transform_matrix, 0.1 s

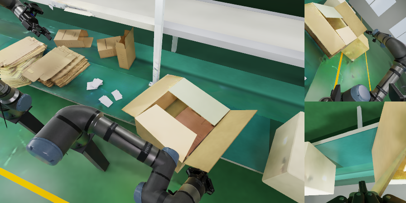R 13 -1058 309, 74 -32 -59, 40 92 1, 0. L 329 -19 497, -33 -89 -32, -67 -1 74, 75. Camera -237 -911 1115, 52 22 -83, 38 -92 0
right matrix: -0.543 0.396 0.740 0.013 0.239 0.918 -0.316 -1.058 -0.805 0.005 -0.593 0.309; gripper: 0.000
left matrix: 0.662 -0.671 -0.332 0.329 -0.460 -0.014 -0.888 -0.019 0.591 0.741 -0.318 0.497; gripper: 0.075

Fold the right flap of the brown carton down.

right matrix: -0.571 0.396 0.719 0.030 0.246 0.918 -0.310 -1.020 -0.783 0.000 -0.622 0.344
left matrix: 0.662 -0.673 -0.331 0.329 -0.460 -0.015 -0.888 -0.019 0.592 0.740 -0.319 0.497
